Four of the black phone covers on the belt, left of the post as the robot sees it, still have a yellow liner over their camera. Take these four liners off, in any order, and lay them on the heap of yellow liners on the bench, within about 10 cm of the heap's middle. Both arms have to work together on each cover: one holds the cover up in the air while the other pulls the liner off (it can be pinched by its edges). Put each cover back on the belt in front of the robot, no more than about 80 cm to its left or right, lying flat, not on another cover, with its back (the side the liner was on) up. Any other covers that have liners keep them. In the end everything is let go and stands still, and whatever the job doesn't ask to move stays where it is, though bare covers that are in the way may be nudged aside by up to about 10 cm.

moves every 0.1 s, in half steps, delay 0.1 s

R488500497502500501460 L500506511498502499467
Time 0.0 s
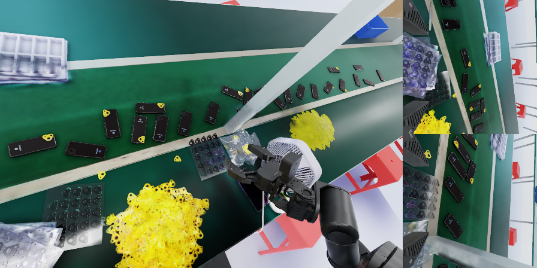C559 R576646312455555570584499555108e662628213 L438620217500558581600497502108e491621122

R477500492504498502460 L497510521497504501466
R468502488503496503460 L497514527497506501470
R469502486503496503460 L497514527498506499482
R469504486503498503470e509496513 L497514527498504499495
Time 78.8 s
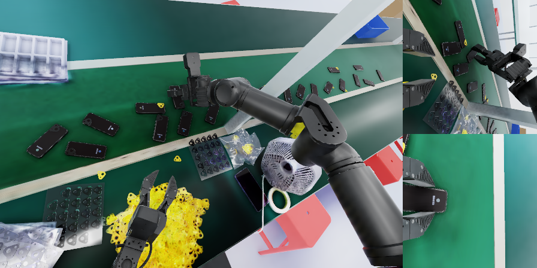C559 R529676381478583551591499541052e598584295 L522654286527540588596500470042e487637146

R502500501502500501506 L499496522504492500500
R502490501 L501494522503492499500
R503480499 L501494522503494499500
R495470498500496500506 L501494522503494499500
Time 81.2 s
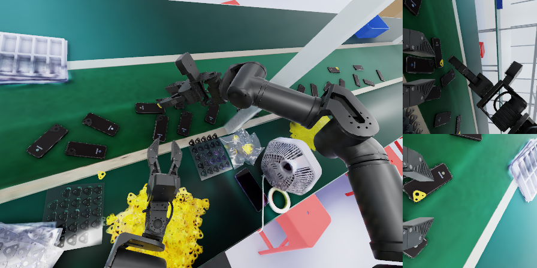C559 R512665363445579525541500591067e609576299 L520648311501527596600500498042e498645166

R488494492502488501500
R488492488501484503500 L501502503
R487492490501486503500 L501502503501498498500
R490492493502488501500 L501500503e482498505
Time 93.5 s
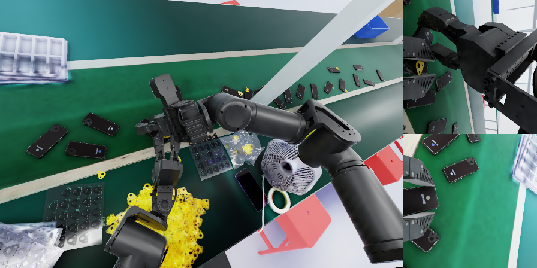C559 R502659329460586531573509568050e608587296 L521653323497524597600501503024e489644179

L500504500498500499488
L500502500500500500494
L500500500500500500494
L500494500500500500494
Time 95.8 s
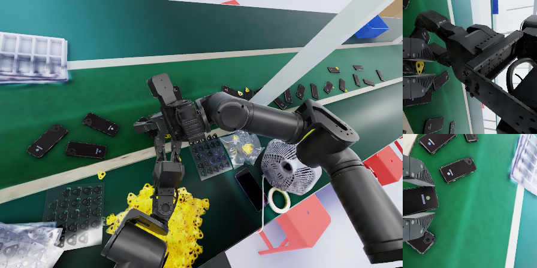C559 R499660330459585533573509568049e606587296 L521649320497524597600501502023e487643177

R486510520506502501490 L502504472496504500500
R486510520506502501490 L504506471494504499500
R485514519504500500490 L502504472496504500500
R485516519504500500490 L505508469496504500500
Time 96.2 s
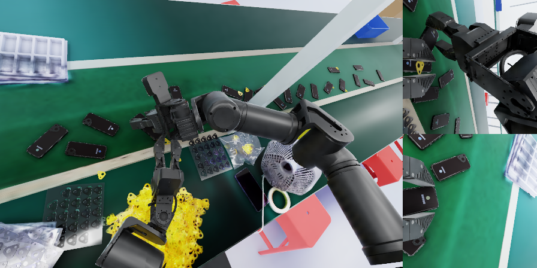C559 R496661334459583536573507568049e602587295 L522649314500527596600501500023e485642173

R486514520506500501490 L503512469494506499500
R486512522 L505510469494506499500
R486516520504500500490 L502508470496504500500
R484514521507500499490 L505508469496504500500
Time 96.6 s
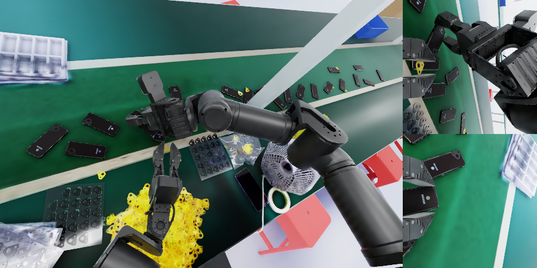C559 R493664338458582539573505569049e598588294 L522651308503530595600501497023e482641169

R484514521506500501490 L505510469494506499500
R489510515 L504506477496504500500
R493512515504502500490 L503506479497504501500e502498481
R488512517 L504508476496504500500e502496477
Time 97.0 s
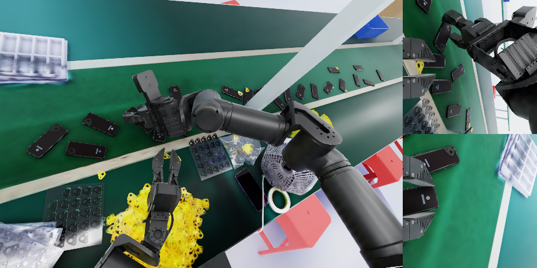C559 R489665342457580542573503569049e594588293 L523652303506533594600501494023e480639165

R486516516504500500490 L502510470494504499500
R487516518 L502508472496504500500
R488518517504500500490 L503508473495504502500
R490520517504500500490 L504508471496506500500
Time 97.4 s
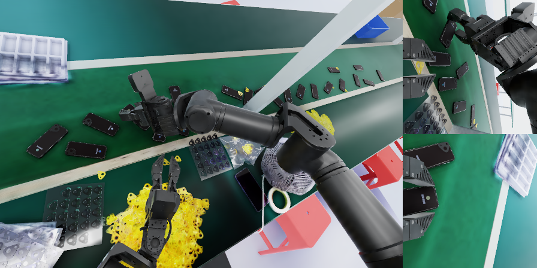C559 R486668345457578544573501569049e590589291 L523653298508536593600501491023e479638161

R492524514504500500490 L504506471496506500500
R492526512 L502510472494504499500
R497528507 L503508473496504500500
R499528506 L503508473495504502500
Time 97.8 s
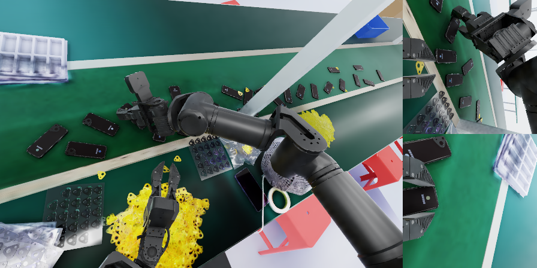C559 R484672348456577546572500569049e586591289 L524655293511539592599501488023e476636157

R503524503 L504508471495504502500
R502520501 L504506471496504500500
R502512501503500499517 L504510471496504500500
R503506499503500499517e503512497 L504508471496506500500
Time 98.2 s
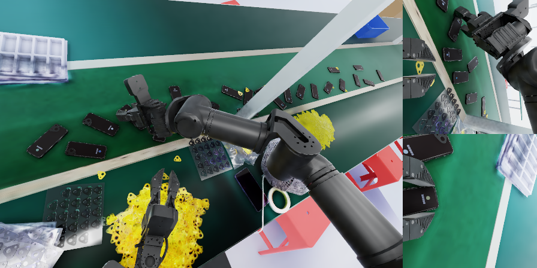C559 R483675349456577547572499569049e584592287 L524656287513542590599501485023e474633153

R503504499500500500515 L504508471494506499500
R503502499497500501507 L503506473496504500500e499490478
R504492502 L503508473496504500500e501492478
R505482502 L504510471496504500500
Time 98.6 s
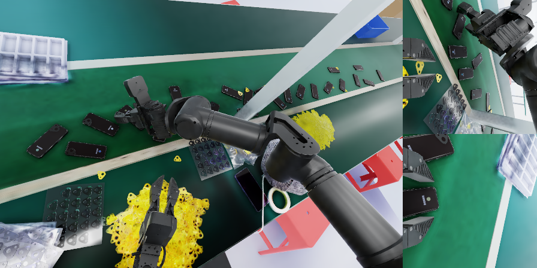C559 R484676348456577547572499569065e584593287 L525657282516544588598501482023e472630150

R502476501 L502508470495504502500
R500474500 L504508471495506502500
R501472498 L504508471495506502500
R503472499 L502508470494504499500
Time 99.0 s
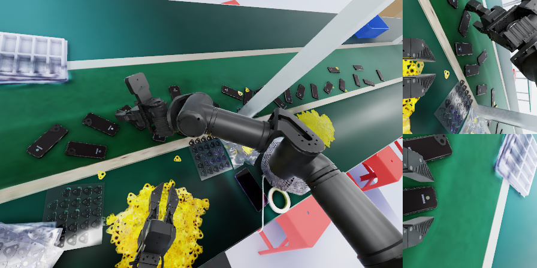C559 R484672348456577547572499569065e586592288 L525659276518547586598501478023e470627146

R503472499 L505508469494504499500
R503474499 L503508473496504500500
R502474496 L505508474496506500500
R503474497 L503508473495506502500
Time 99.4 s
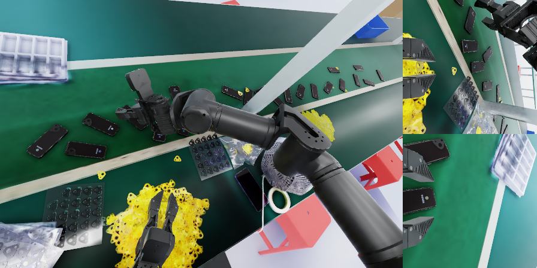C559 R485667348456577547572499569065e588590290 L526660271521550584597500476023e467624143

R503474497 L503508473495504502500
R503474497 L504510471496504500500
R501484498 L503514473496504500500
R500492500 L503516475495504502500
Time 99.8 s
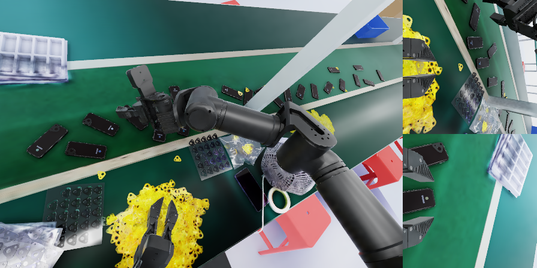C559 R485663347456577547572499569065e590588291 L526662266523553582596500473023e465620141

L503520479
L504522482497504501500
L504528486
L501528494
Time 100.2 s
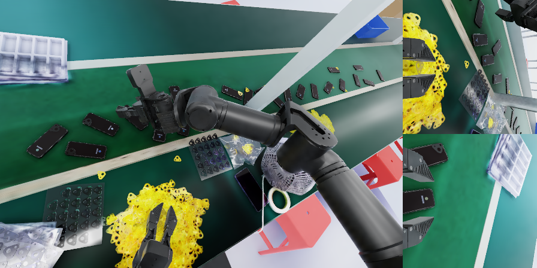C559 R485662347456577547572499569065e590588291 L527665263524555580596501470023e463617139

L502520496498500499520
L502510495498500499520
L502504496500500500516
L502504496500500500507
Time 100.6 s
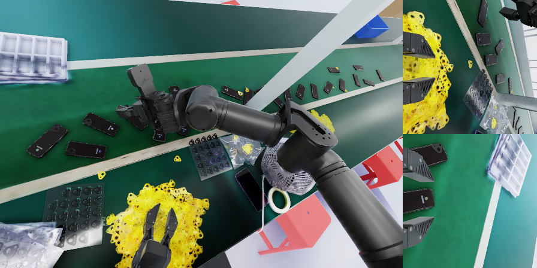C559 R485662347456577547572499569065e590588291 L527667262524555580595501470038e463617139

L503504497
L502506496
hold
hold
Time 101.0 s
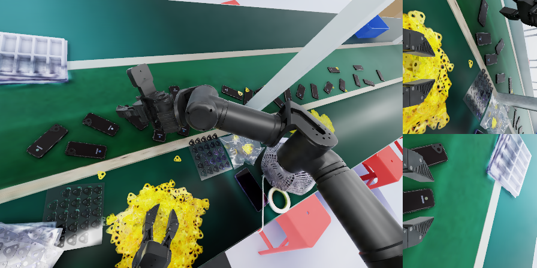C559 R485662347456577547572499569065e590588292 L527668262524555580595501470041e463617139

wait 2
L500490500
L500480500
L499472502
L497474501
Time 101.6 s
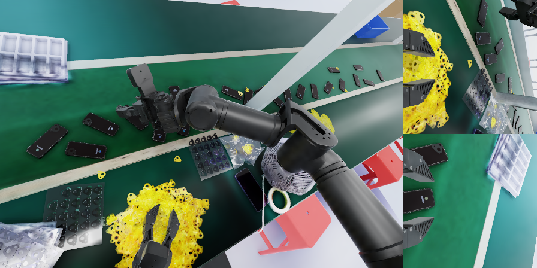C559 R485662347456577547572499569065e590588292 L527666261525555580595500470041e463617139

L497482501
L498484499
L499484497
L499482497
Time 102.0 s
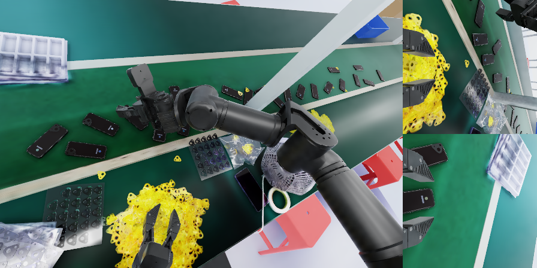C559 R485662347456577547572499569065e590588292 L527662261525555580595500470041e462616139

L497484497
L497484497
L496486498
L498488499
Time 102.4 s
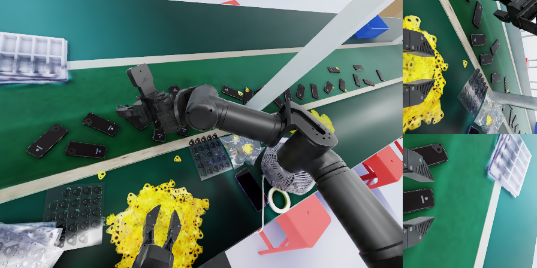C559 R485662347456577547572499569065e590588292 L527660261525555580595500470041e461615139

L498488499
L499488497
L499490497
L499492497e486488507
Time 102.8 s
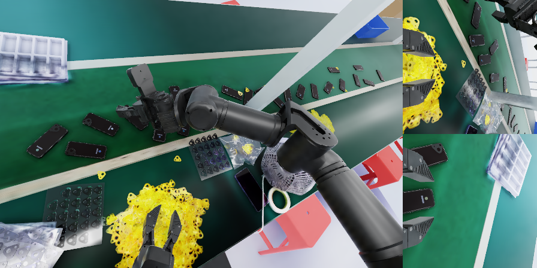C559 R485662347456577547572499569065e590588292 L526658260525555580595501470041e460614139

L498492499e485488509
L500490500
L500490500
L500492500
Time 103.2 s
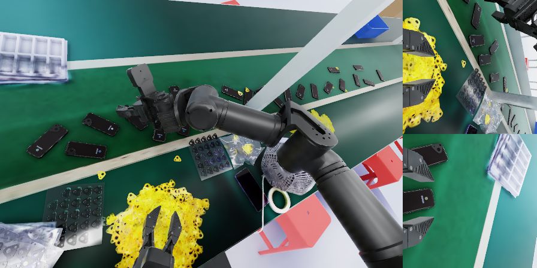C559 R485662347456577547572499569065e590588292 L526657260525555580595501470041e458612139

L498492499
L498492499
L497492501
L500492500
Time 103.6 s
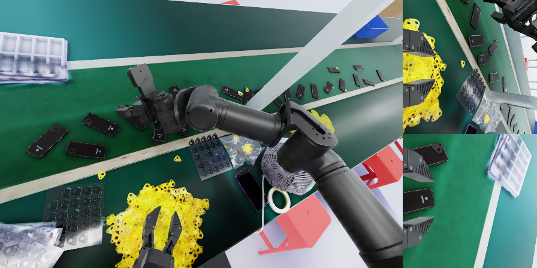C559 R485662347456577547572499569065e590588292 L526656259525555580595501470041e458611139

L500490500e485488509
L499492497e484486510
L500492500
L500492500
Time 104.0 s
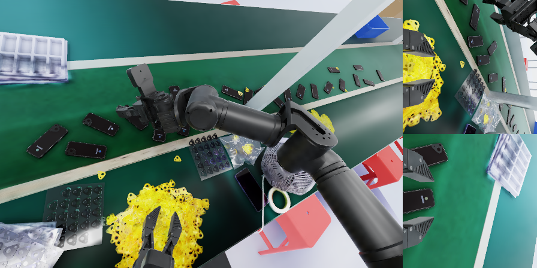C559 R485662347456577547572499569065e590588292 L526655259524555580595501470041e456609140

L500494500
L499496502
hold
hold
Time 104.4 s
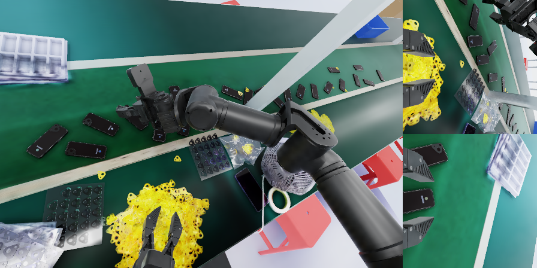C559 R485662347456577547572499569065e590588292 L526654259525555580595501470041e456609140

hold
hold
hold
hold
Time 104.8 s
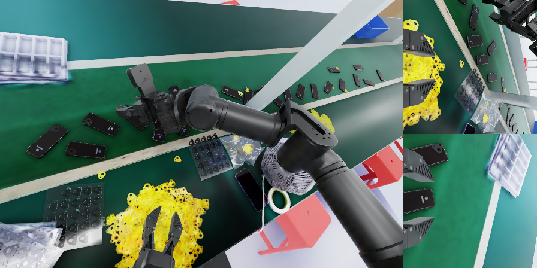C559 R485662347456577547572499569065e590588292 L526654259524555580595501470041e456609140

hold
hold
hold
hold
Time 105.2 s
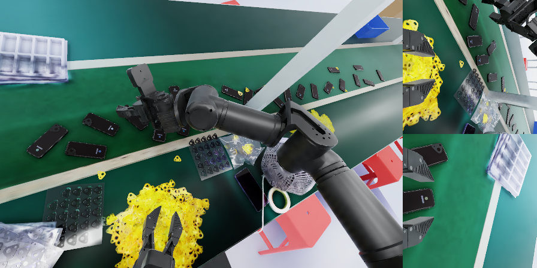C559 R485662347456577547572499569065e590588292 L526654259524555580595501470041e456609140

hold
hold
hold
hold
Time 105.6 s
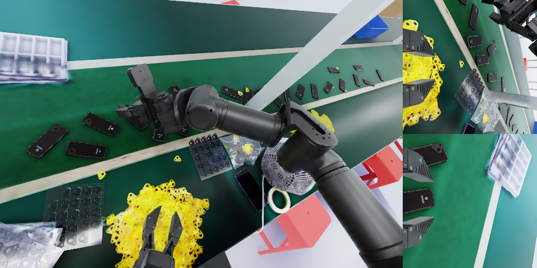C559 R485662347456577547572499569065e590588292 L526654259524555580595501470041e456609140

done
